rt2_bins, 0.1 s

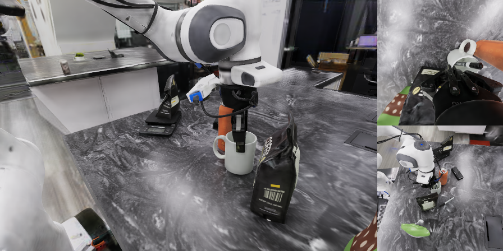R 434 -161 92, 4 -9 -100, 91 42 0, 7. Camera 21 -360 377, 66 60 -45, 66 -75 -3

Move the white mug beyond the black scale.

0 128 128 128 128 128 128 255
